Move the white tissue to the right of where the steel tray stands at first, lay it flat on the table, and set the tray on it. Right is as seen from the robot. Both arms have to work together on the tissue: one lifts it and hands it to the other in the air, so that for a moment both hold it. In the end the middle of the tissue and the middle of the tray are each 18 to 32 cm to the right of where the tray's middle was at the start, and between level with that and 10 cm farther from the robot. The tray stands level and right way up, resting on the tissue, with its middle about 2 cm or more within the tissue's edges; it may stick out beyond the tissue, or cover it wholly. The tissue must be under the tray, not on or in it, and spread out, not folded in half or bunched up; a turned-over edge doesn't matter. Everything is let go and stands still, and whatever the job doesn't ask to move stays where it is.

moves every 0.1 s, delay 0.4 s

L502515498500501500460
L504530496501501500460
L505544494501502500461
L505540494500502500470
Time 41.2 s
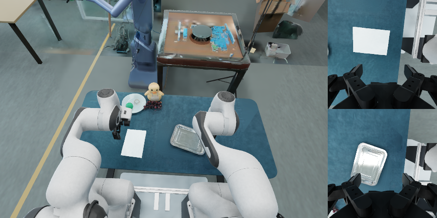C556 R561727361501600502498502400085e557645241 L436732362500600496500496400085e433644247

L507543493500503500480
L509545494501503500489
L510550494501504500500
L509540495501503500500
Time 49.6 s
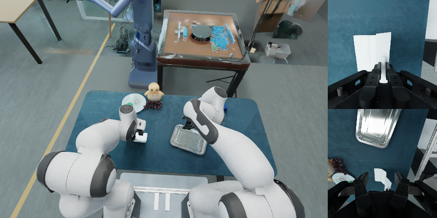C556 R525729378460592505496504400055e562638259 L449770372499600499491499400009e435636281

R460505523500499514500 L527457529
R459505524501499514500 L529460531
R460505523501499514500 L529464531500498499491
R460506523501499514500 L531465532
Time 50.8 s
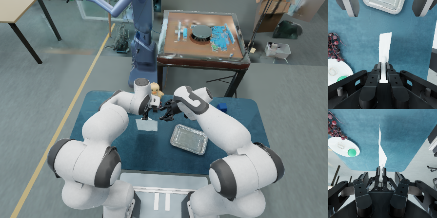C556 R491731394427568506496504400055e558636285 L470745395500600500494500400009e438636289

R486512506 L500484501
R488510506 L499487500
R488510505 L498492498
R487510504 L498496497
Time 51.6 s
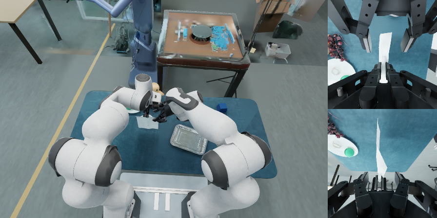C556 R482740395426567506495504400055e553638293 L471741397500600500495500400009e438637290

R493507504 L499503498
R495505504 L500502499
R495503503
R495503503
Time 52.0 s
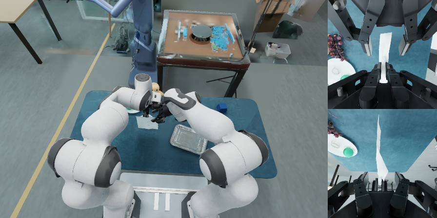C556 R480741396426567506496504400055e552638295 L471740397500600500495500400009e438636289

R496503502
R497503501
R498502501
hold
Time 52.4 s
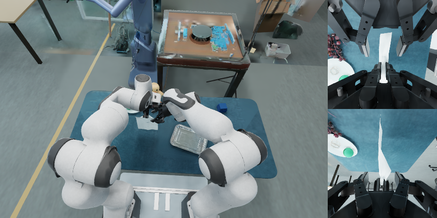C556 R479742396426567506495505400055e551638295 L471741396500600499495499400009e438636289

hold
hold
hold
hold
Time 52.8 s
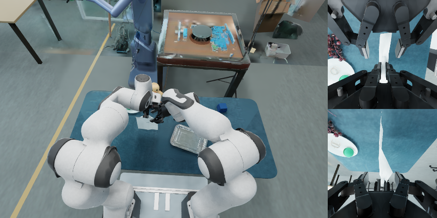C556 R478743396426567507495505400055e551638296 L471741396500600499495499400009e438636289

R501499499500500500460
R501499499500500500460
R501499499500500500460
R501499499500500500460
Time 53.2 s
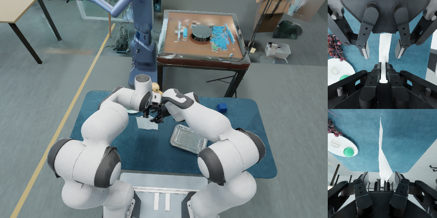C556 R478743397426567507495505400055e551638296 L471741396500600500495500400009e438636289

R501499499500500500467
R501499499500500500476
R501499500500500500486 L500501498
R501499500500500500488 L500501498
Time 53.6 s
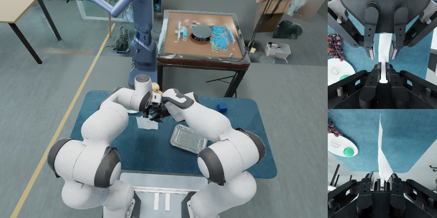C556 R478743397426567507495505400028e551638296 L471741396500600500495500400009e438636289

R501499500500500500488 L500501498
R501499500500500500488 L500501498
L500500498
L500500498
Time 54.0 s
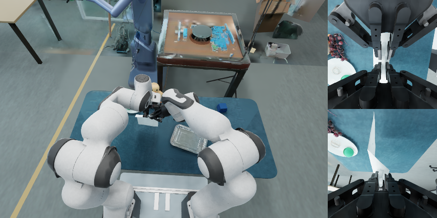C556 R478743397426567507495505400012e551638296 L471741397500600501495501400009e438636289

L500500498
L500500498
L500500498
L500500498
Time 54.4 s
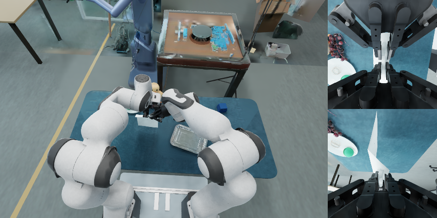C556 R478743397426567507495505400012e551638296 L471741397500600501495501400009e438636289

L500500498
hold
hold
hold
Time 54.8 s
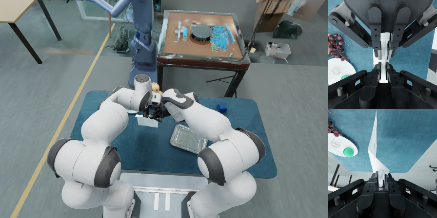C556 R478743397426567507495505400012e551638296 L471741397500600501495501400009e438636289

hold
R501499501
R501499501
hold
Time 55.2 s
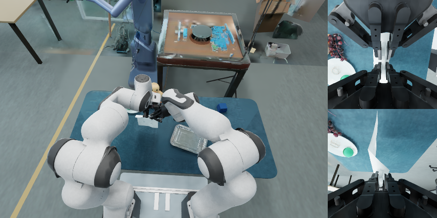C556 R478743396426567507496505400011e551638296 L471741397500600500495500400009e438636289

hold
hold
hold
hold
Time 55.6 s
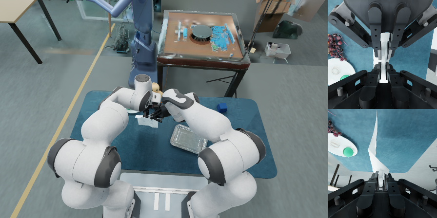C556 R478743396426567507496505400011e551638296 L471741397500600500495500400009e438636289

hold
hold
hold
hold
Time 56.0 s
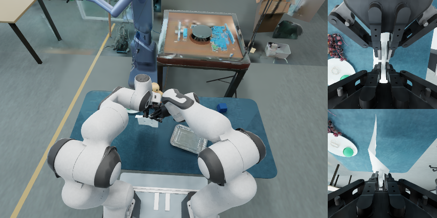C556 R478743396426567507496505400011e551638296 L471741397500600500495500400009e438636289

hold
hold
hold
hold
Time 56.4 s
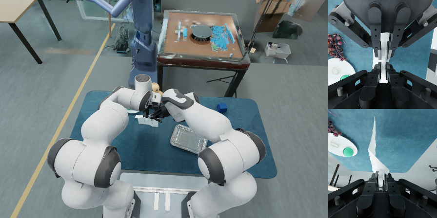C556 R478743396426567507496505400011e551638296 L471741396500600500495500400009e438636289

hold
hold
hold
hold
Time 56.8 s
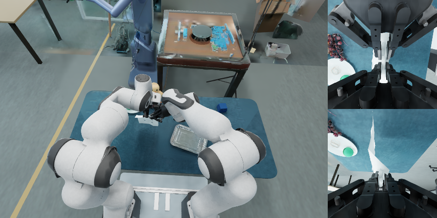C556 R478743396426567507496505400011e551638296 L471741396500600500495500400009e438636289

hold
hold
hold
hold
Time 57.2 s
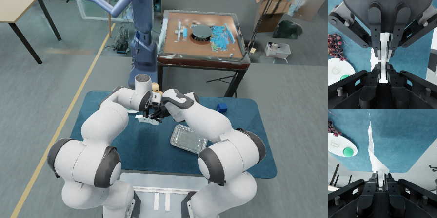C556 R478743396426567507496505400011e551638296 L471741396500600500495500400009e438636289

hold
hold
hold
hold
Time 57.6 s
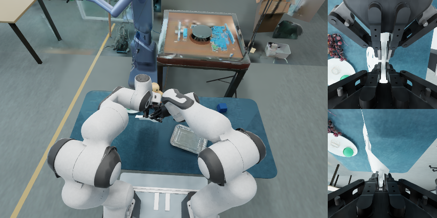C556 R478743396426567507496505400011e551638296 L471741396500600500495500400009e438636289

hold
hold
hold
hold
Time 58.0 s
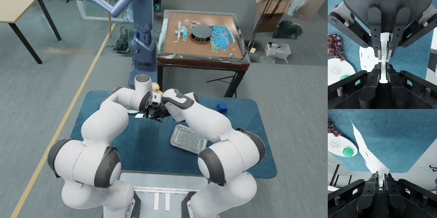C556 R478743396426567507496505400011e551638296 L471741396500600500495500400009e438636289

hold
hold
hold
hold
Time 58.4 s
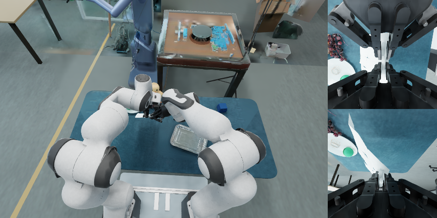C556 R478743396426567507496505400011e551638296 L471741396500600500495500400009e438636289

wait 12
L499501500500499500521
L499500500500499500521
L499500500500499500520
L499499503501499500512
R497502496 L490486505
R496503495 L481474506
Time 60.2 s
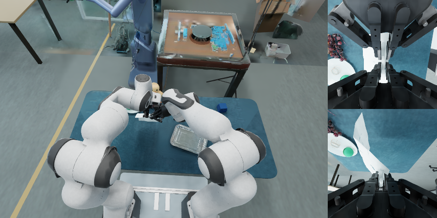C556 R478743396426567507495505400011e551638296 L471741396500600499495499400014e438636289

R496503495 L478469506
R509503502 L470466504
R523504508499498499490 L466467503503502499500
R536504515 L463470502503503499500
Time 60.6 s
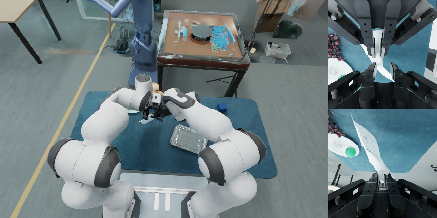C556 R479742398426567508494506400010e551638296 L471741395499600498495498400030e438636289

R532503514 L470477502502503499500
R534503516499497501490 L468480501502503499500
R534504517499496502490 L466483500502503499500
R537505519499495501490 L460483499502504499500
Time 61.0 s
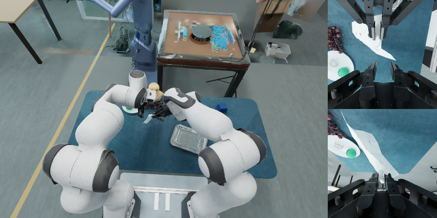C556 R482743399427568508495506400010e551638296 L463734395499600498498498400030e436636285

R529506516499496501490 L467486499502504499500
R530506518499496501490 L465485498503504499500
R531506518499496501490 L464485497503503499500
R536505520500496501490 L460484495503503499500
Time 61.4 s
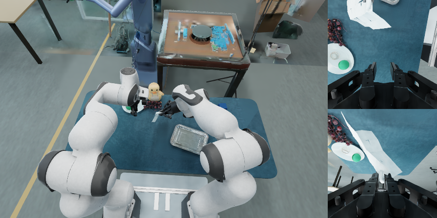C556 R494742403427568507495506400010e553639298 L453729394499600498499498400030e435636281

R529505517500496501490 L467487496503503499500
R531505517499496501490 L478490497503504499500
R533505517499496501490 L490493499502504499500
R537505520499496501490 L497495501502504499500
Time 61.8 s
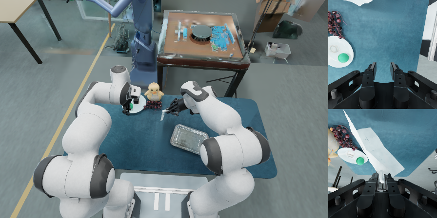C556 R505743408427568506496506400010e555639301 L443726394499600498499498400030e434636278

R530505517499496501490 L499496502502504499500
R532505518499496501490 L499496503502504499500
R533506518499496501490 L499496503502504499500
R537505520500495501490 L499496503502503499500
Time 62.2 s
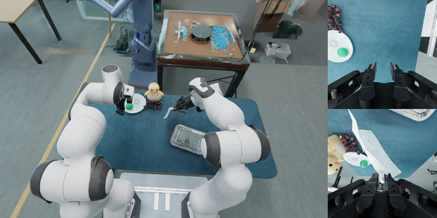C556 R515743413427568506498506400010e556641305 L436724392499600498499498400030e433636276

R530505517500496502490 L499497503502502499500
R532505518499496502490 L500498503
R534506518499496501490 L501499503
R538506520499495501490 L502500503
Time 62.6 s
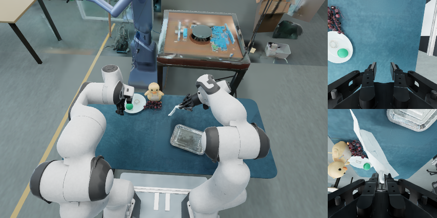C556 R526743417427568505499506400010e557642310 L436724392499600498497498400030e433636276

R531506517499495501490 L502501503
R533506518499495501490 L502501502
R535506519499495501490 L501501502
R539506521499495501490
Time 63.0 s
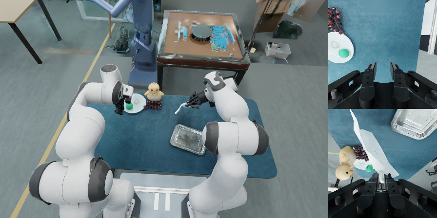C556 R537743422427568504499506400010e559645315 L435723392500600499495499400030e433636275

R532506517500496501490
R534507516500496501490
R536508515499495501490
R540508515499495501490
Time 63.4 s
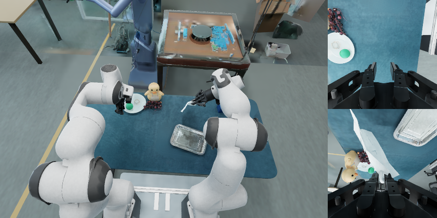C556 R548743426427568503501505400010e562648321 L436723393500600500495500400030e433636275

R533507513499495501490
R536509512499496501490
R538510510499496501490
R543510510500496501490
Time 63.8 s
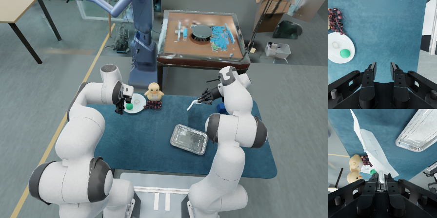C556 R559744430427568502502506400010e565652326 L435723393500600500495500400030e433636275

R535509508500496501490
R537510506500496501490
R538511504499496501490
R543511504499496501490
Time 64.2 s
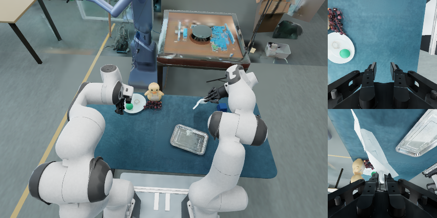C556 R570745433427568502503505400010e569657331 L436723393500600500495500400030e433636275

R535510503499496501490
R537512501500496501490
R538513500500496501490
R543514498500496501490
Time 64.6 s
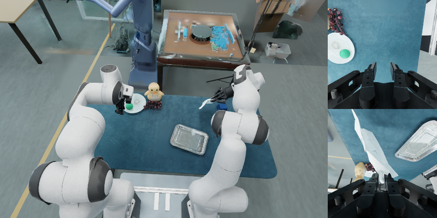C556 R582746434427568502503506400010e574661335 L436723393500600500495500400030e433636275

R535512498499496502490
R537512497499497502490
R538513496500496501490
R542515496500496501490
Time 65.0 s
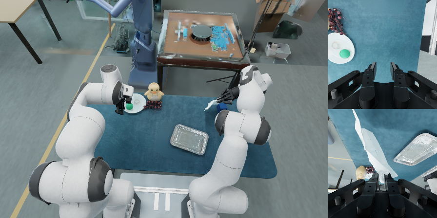C556 R594748434427568501503506400010e580666337 L436723393500600500495500400030e433636275

R534513496500496501490
R530516488500496501490
R526520479500496501490
R523522472500496501490
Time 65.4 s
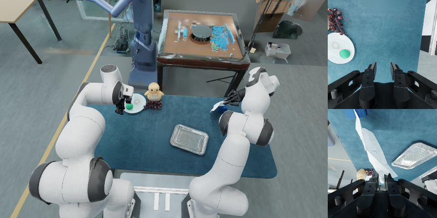C556 R606751432427568501503505400010e586671339 L436723393500600500495500400030e433636275

R517524464500497502490
R510526458500498502490
R503526455500498502490
R499525454503498502490
